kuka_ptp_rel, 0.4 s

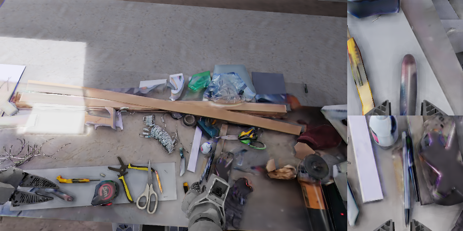R joints 36 -42 -139 -144 171 38 -62, 420 -169 92, 31 -16 -94, -48 -88 -1, 15. L joints -16 66 141 -63 -39 -41 -70, 408 364 38, -17 -47 -87, -94 33 1, 30. Camera 436 -53 706, 38 -4 -92, -1 -100 4

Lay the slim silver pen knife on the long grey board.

R: PTP_REL {A1 -4.08, A2 0.60, A3 -4.08, A4 5.39, A5 -4.25, A6 -2.76, A7 4.70}
L: PTP_REL {A1 -13.83, A2 4.00, A3 4.92, A4 -10.54, A5 -0.48, A6 11.40, A7 -2.42}
L: GRIP(50.7)
